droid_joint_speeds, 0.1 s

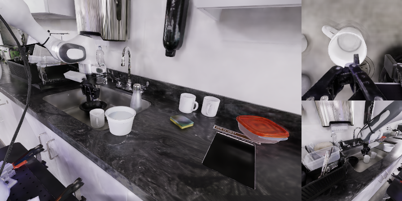R joints 86 42 -63 -124 51 132 -11, 505 212 139, 1 -2 -100, 1 100 -2, 46. Camera 31 -470 490, 79 48 -38, 55 -83 8

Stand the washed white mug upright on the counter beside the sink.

[-0.05, 0.04, 0.07, 0.00, 0.06, 0.04, -0.03, 0.48]
